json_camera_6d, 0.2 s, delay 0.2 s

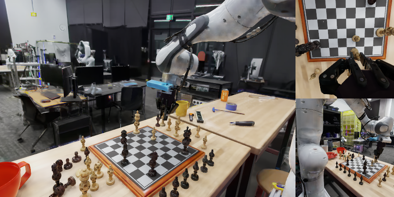R 79 93 797, -17 97 16, -65 -23 72, 20. Camera 420, 4 -97 -25
{"arm": {"position": [0.079, 0.093, 0.797], "rotation": [-0.738, -0.017, -0.674, -0.654, -0.230, 0.721], "gripper": 0.020}}

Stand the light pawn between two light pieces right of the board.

{"arm": {"position": [0.204, 0.029, 0.799], "rotation": [-0.522, 0.055, -0.851, -0.845, -0.168, 0.508], "gripper": 0.000}}
